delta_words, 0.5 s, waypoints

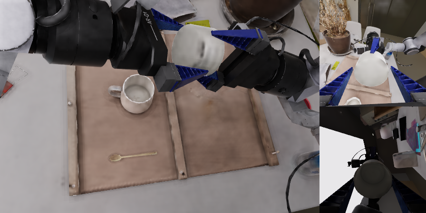R 142 380 242, -95 -29 7, -30 92 -25, 85. L 120 366 238, 94 29 19, 26 -22 -94, 102. Camera 700, 17 93 33, 98 -18 0

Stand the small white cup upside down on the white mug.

R right 0 close 20 L up 1 away 1 tipaway 0 close 37
